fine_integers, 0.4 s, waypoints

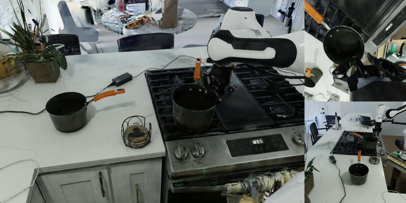R 371 -253 193, 9 2 -100, -99 8 -9, 40. Camera 79 488 762, 49 -62 -61, -78 -62 0
37064,-25300,19320,-20768,22419,-714,3965

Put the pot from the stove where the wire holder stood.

36391,-26297,13526,-20876,22498,-1154,3945
